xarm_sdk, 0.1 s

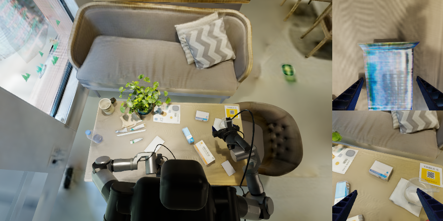R 436 -320 242, 77 21 -60, 28 -96 2, 103. L 181 61 22, 0 -25 -97, -100 0 0, 94. Camera 69 32 1355, 38 1 -92, 3 -100 0
right.set_servo_cartesian([436.2, -319.6, 241.7, 178.2, -52.9, 17.6])
right.set_gripper_position(850)
left.set_servo_cartesian([180.7, 60.6, 22.5, -179.9, -14.7, -90.1])
left.set_gripper_position(776)

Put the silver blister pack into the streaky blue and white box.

right.set_gripper_position(835)
left.set_servo_cartesian([180.2, 61.1, 22.9, -179.9, -14.8, -90.2])
left.set_gripper_position(777)
